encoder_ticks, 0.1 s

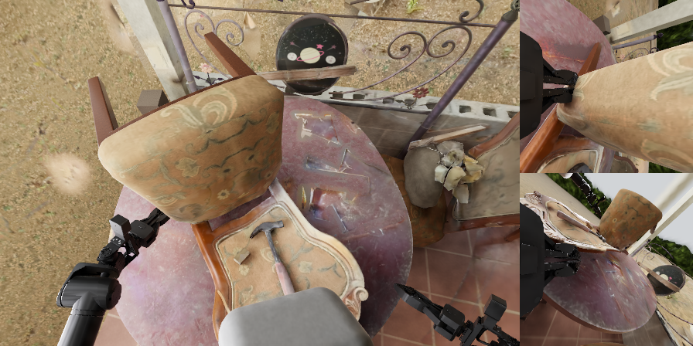R joints 61 -33 -40 -111 -60 26 60, 208 -368 98, 63 69 -36, 34 -66 -67, 0. L joints 33 48 26 -111 43 17 -24, 459 402 141, 84 -38 -39, -41 -91 -1, 0. Camera 158 11 960, 47 7 -88, 3 -100 -6
2738,1670,1591,789,1370,2347,2727,0,2423,2589,2338,781,2538,2241,1769,0

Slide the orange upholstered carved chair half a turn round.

2725,1661,1595,801,1385,2331,2736,0,2388,2601,2305,789,2539,2234,1761,0
